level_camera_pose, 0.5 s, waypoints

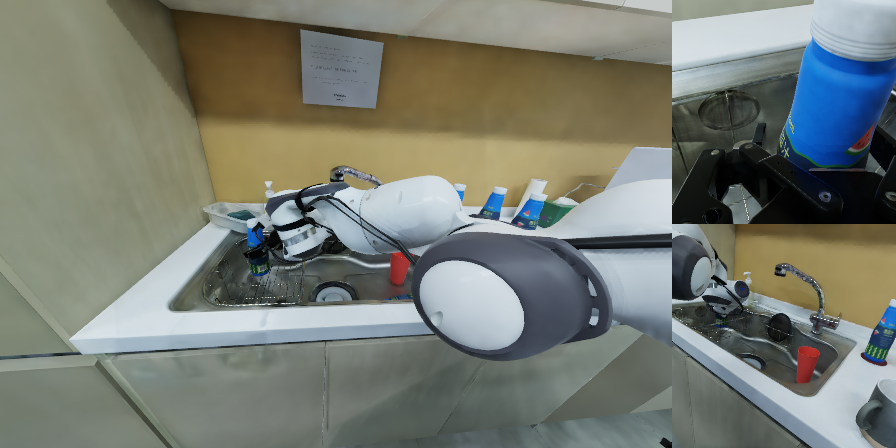R -284 392 583, -85 48 22, 26 1 97, 87. Camera 379, 2 43 90, 100 -5 0
R429598396415548522526501597087

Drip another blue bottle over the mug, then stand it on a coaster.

R429598396415548523526500597083
